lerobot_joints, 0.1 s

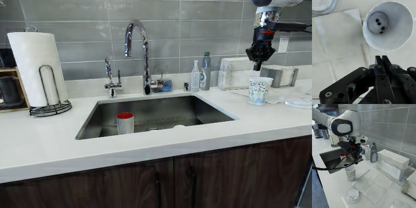R joints -6 4 -15 -116 4 121 -6, 533 -194 152, 1 4 -100, 31 95 4, 7. Camera 123 531 231, 85 -43 -32, -46 -89 -4
{"j1.pos": -5.9, "j2.pos": 4.2, "j3.pos": -15.2, "j4.pos": -116.2, "j5.pos": 4.2, "j6.pos": 121.3, "j7.pos": -6.3, "grip.pos": 7}

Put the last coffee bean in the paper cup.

{"j1.pos": -4.4, "j2.pos": -3.1, "j3.pos": -13.6, "j4.pos": -127.5, "j5.pos": -1.0, "j6.pos": 125.7, "j7.pos": 0.5, "grip.pos": 0}
